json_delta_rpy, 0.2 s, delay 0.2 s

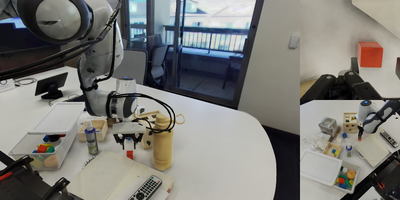R 548 -107 68, -1 1 -100, -56 83 1, 49. Camera 7 -536 648, 78 45 -44, 50 -87 -1

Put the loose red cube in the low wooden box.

{"arm": {"position": {"x": -6.6, "y": 3.7, "z": -5.8}}}
